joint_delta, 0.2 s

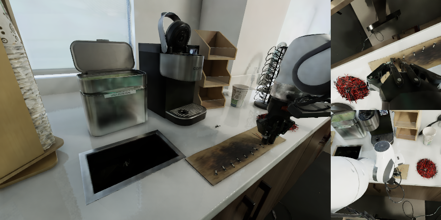R joints 12 -2 -24 -154 -2 152 14, 404 -87 19, 0 0 -100, 42 91 0, 23. Camera 262 484 331, 74 -53 -42, -56 -83 4

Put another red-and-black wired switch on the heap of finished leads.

R500500500500500500500477
